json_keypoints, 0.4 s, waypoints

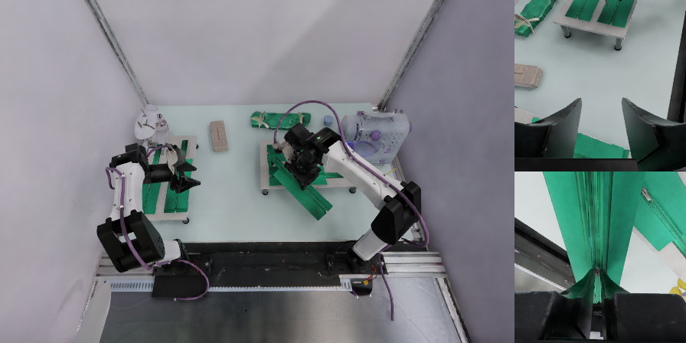R 226 -120 181, 13 16 -98, 68 -74 -3, 8. L 254 247 209, 34 -87 -37, -94 -35 -4, 54. Camera -183 19 958, 51 2 -86, 0 -100 -2
{"right": {"points": [210.0, -138.9, 298.1, 216.2, -109.6, 181.0, 235.2, -130.3, 180.3]}, "left": {"points": [213.4, 350.8, 253.4, 219.2, 234.2, 207.2, 288.3, 259.7, 210.3]}}

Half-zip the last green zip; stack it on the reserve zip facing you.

{"right": {"points": [222.6, -126.8, 308.6, 234.0, -111.0, 189.7, 241.3, -131.0, 189.6]}, "left": {"points": [207.3, 350.5, 254.7, 212.4, 232.3, 212.9, 281.4, 258.5, 212.3]}}
